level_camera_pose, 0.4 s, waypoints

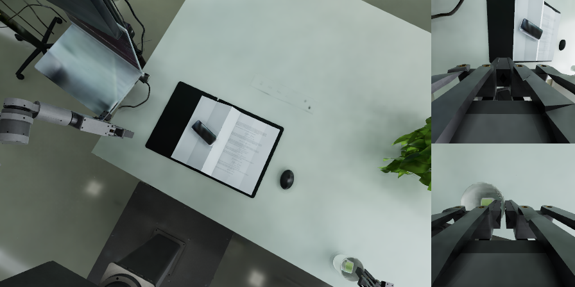R 510 981 -276, -1 93 36, 96 11 -27, 7. L -310 912 205, 48 88 -1, 81 -45 -38, 0. Camera 1084, 0 98 18, 100 0 0
R628745181499593536596511473007 L422728301548588499581455462000

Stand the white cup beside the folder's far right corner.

R619744219499593537596512473006 L422728302550587500580454461000
